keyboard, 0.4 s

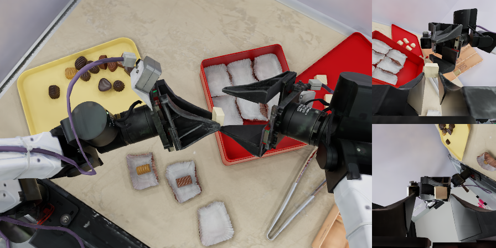R 74 527 171, -80 39 46, -1 75 -66, 71. L 40 543 158, 95 -8 29, 17 -66 -73, 27. Camera 751, 0 96 27, 100 0 0

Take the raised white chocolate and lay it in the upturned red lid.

L> d3 f1 x7
